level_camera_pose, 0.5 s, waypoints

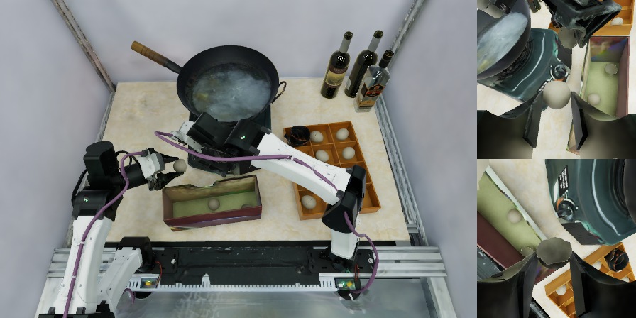R -78 720 392, -36 83 42, 44 -25 86, 40. L -196 701 365, 86 24 44, 37 29 -88, 38. Camera 959, -3 88 48, 100 4 0
R480680348464583542544475586040 L451675341586524544537529412038

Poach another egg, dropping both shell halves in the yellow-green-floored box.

R481693337480591537552478583029 L446691332581533548543521412027
